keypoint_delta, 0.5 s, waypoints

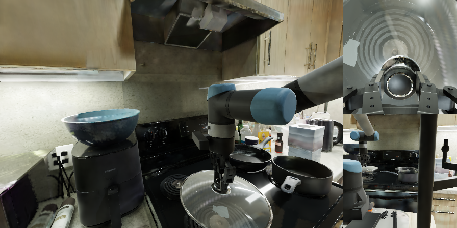R 141 279 376, -1 100 1, -5 -1 100, 37. Camera 417, -1 14 99, 100 6 0

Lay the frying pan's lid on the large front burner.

R491578487499499536503500463
